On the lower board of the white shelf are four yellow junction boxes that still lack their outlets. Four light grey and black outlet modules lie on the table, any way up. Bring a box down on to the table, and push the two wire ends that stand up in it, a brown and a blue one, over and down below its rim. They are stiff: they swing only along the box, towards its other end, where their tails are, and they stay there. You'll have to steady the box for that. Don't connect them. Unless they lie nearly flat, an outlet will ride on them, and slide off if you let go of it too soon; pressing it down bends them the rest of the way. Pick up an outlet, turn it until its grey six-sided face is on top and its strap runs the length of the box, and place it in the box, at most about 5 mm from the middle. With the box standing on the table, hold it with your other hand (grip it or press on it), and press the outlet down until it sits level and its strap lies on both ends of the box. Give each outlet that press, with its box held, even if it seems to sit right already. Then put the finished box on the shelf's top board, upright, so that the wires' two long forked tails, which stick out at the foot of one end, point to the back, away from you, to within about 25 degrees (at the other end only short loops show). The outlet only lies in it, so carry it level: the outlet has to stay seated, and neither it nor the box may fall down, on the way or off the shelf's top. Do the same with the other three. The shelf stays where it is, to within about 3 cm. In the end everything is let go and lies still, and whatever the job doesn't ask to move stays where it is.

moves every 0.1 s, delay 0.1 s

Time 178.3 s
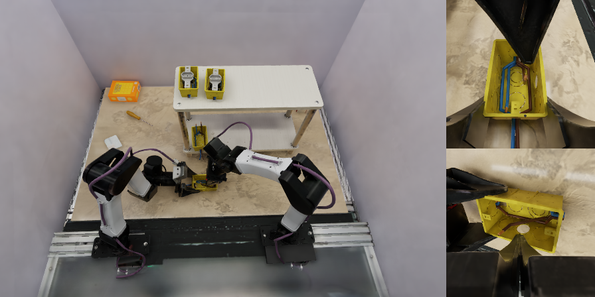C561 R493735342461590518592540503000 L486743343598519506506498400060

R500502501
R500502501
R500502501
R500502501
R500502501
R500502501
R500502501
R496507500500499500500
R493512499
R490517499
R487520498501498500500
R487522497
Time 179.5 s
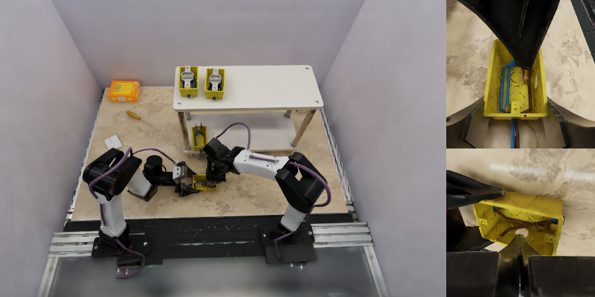C561 R493738342461591517592539503000 L486742343598518506506498400060

R487524497
R490525497
R492526497
R496522497
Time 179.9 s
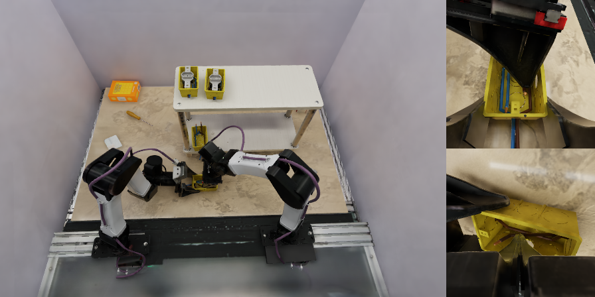C561 R489743342460590516592539505000 L486742343598518506506498400060

R498517496
R501511497
R502507496
R507495496502502498500
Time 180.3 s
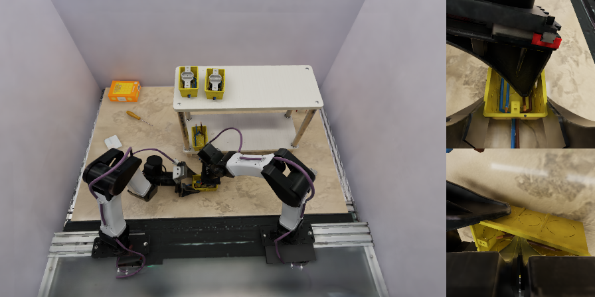C561 R487745343459590517591541506000 L486743343598518506506498400060

R511483497503503497500
R517469499508505495500
R520455500513507495500
R521449503516508494500
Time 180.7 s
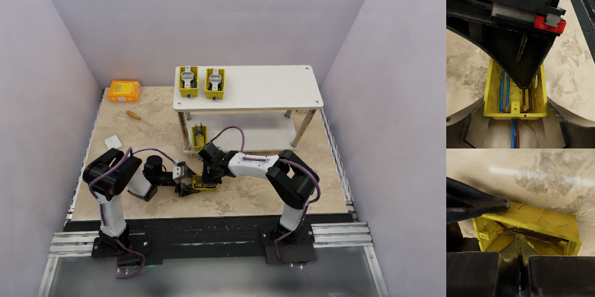C561 R490741343461590521592539506000 L486742343598518506506498400060

R522449504517509494500
R518467504512507494500
R514484503507506494500
R510497501503504495500
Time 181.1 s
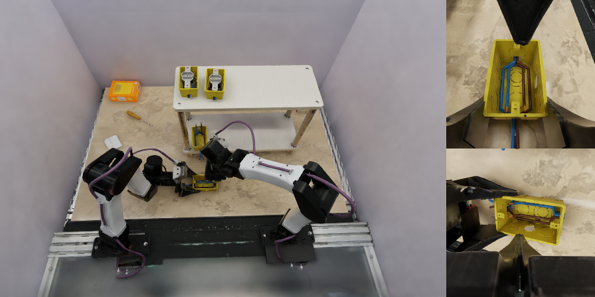C561 R493726344463586536593537507000 L486742343598518506506498400060

R507502499501503496500
R503500499501503498500
R502500499501502498500
hold
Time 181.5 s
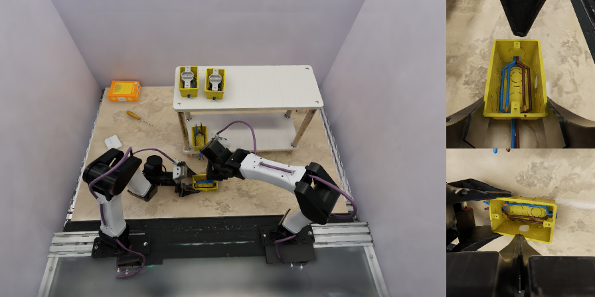C561 R495726344467587538594534506000 L486742343598518506506498400060

hold
hold
R499498501
R499498500
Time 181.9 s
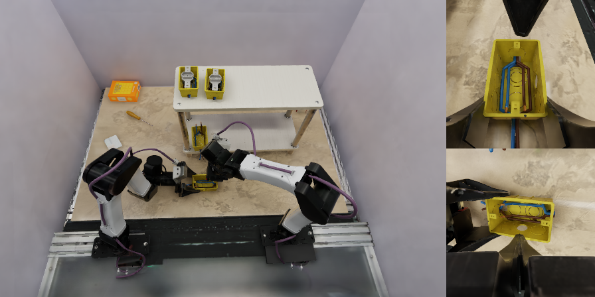C561 R496726344469587538595532505000 L486742343598518506506498400060

R498498500
hold
hold
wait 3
R498498500502495503540 L500501500500500500527
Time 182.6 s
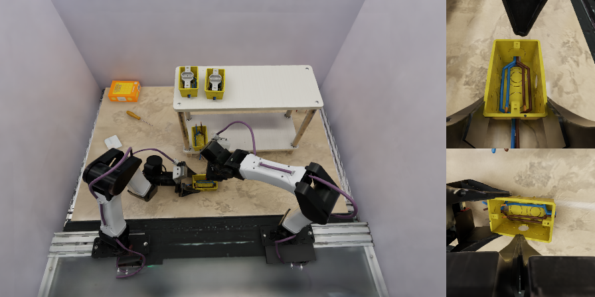C561 R495726344468587539595532505000 L486742343598518506506498400060

R496497501504490506540 L500501500500500500527
R498496500507485507540 L500501500500500500526
R502497500508482507540 L499502499
R506500499509481506540 L488503491496503501500
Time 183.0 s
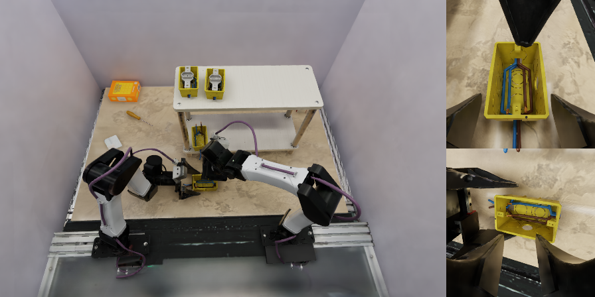C561 R494724344462584539593536513047 L486742344598518506506500400085

R507502501509481506532 L478503482493505501500
R507503500510481507510 L471500482493505501500
R506503500510480507500 L467496484494504500500
R505503499510480508500 L467498488494500502500
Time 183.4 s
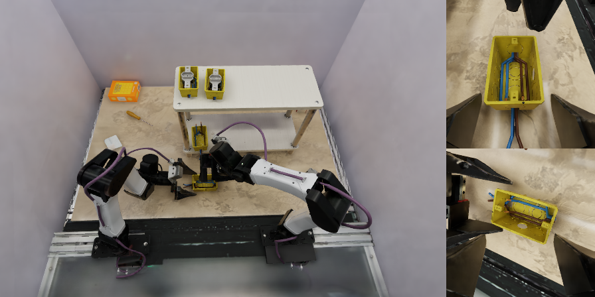C561 R497724343453579539588538529084 L482741343598517503504498400085

R504502499511480508500 L467503490493497504500
R504503499511480508500 L468508491493491510500
R504503498511480508500 L470511491493487513500
R503503499511480509500 L472512489493484517500
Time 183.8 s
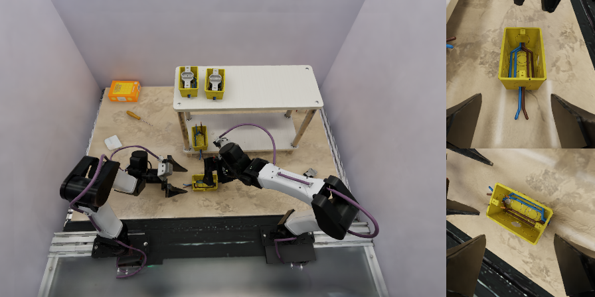C561 R500725343443574537581540544085 L473737344598519508509499400085

R503504498511480509500 L471515491492481520500
R504504497511480509500 L469515494492479521500
R503503497512480509500 L467514496492478522500
R503503496512480510500 L466515497492477522500
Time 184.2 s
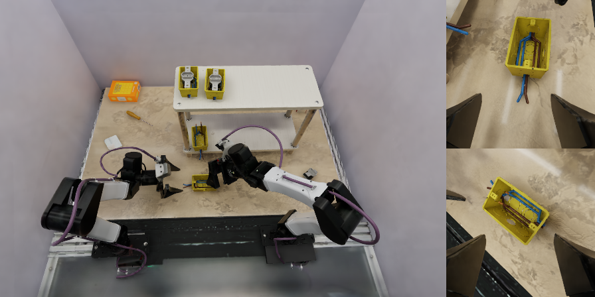C561 R502726343434568534571540558085 L467734344592531523523503403085

R503503496512480510500 L465515497492477522500
R503503496512481510500 L464516497493477523500
R503503495513481510500 L463516496493477523500
R503502495513480510500 L463514497493477523500
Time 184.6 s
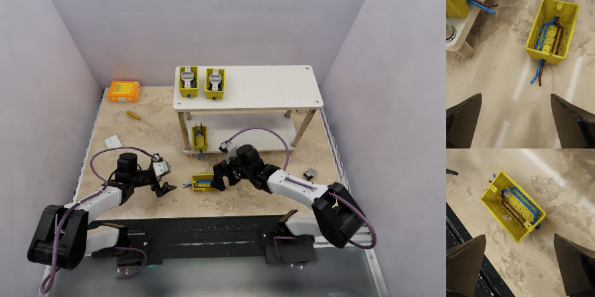C561 R505728343426561529560539569085 L459732346580544540540510409085

R503503494513480510500 L463511497494477522500
R503502494513480510500 L463507499495477522500
R503504493513480510500 L462502502496477522500
R504506492513481510500 L462499503497477522500
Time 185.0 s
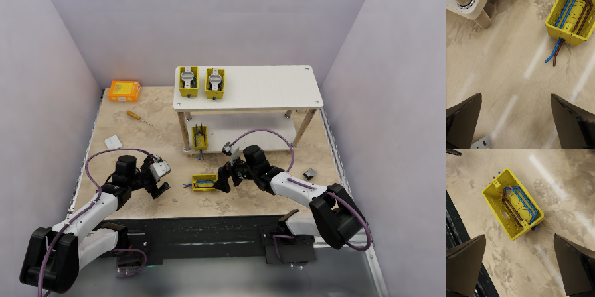C561 R507729343419553525548536580085 L452732346563557553553518417085

R504507491513481509500 L461498502498477522500
R504507491513481509500 L461499501498477522500
R504505491513481510500 L460499500498477522500
R504506492513481510500 L460497501499476522500
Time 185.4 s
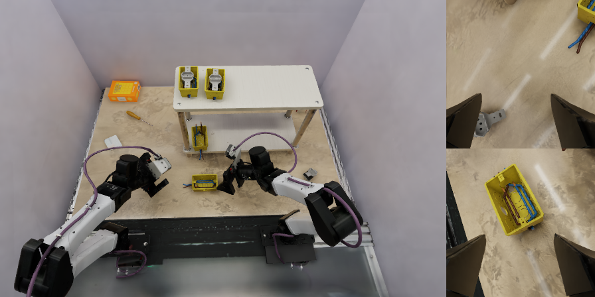C561 R508730343413546519535530588085 L444730347543566562561529427085

R504507490513481510500 L459495501500476522500
R502506491514481510500 L461492501501477521500
R501504491515481511500 L462490502502477521500
R500504493516481511500 L464490503502478520500
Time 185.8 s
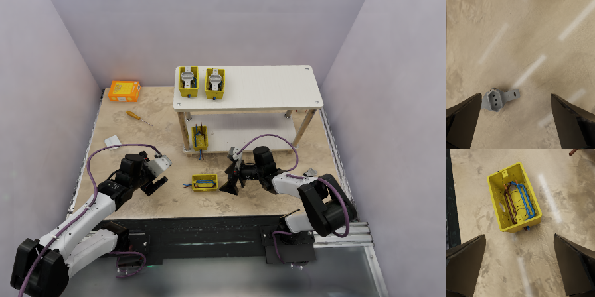C561 R509732343409539512522523595085 L437728348521571567566540437085

R500504494516482511500 L466491502502478520500
R499504494516482511500 L468493503502478520500
R498504494516482511500 L470493504504479519500
R498506493514484510500 L473495505504480517500
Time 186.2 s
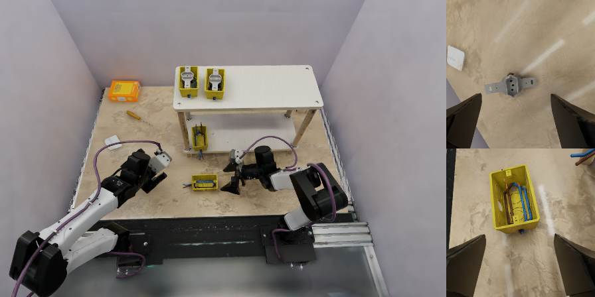C561 R509735344405532504509513599085 L431725349500572570567552447085

R498508493512486508500 L475498506505482515500
R499503494509490507500 L480501506505486511500
R500499494507492506500 L484503506505490508500
R501495495506494506500 L488503506505493505500
